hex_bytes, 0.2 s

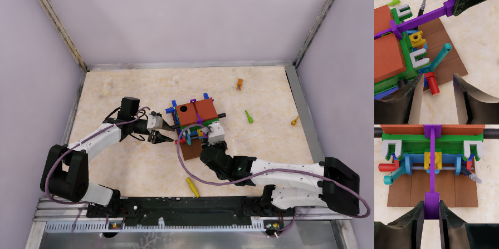R 58 820 372, -23 44 87, 97 0 26, 18. L -87 802 411, 96 27 -5, -9 12 -99, 39. Camera 945, -3 87 49, 100 3 0

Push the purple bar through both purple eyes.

8187FE83C800800800FFF800800800800800800894
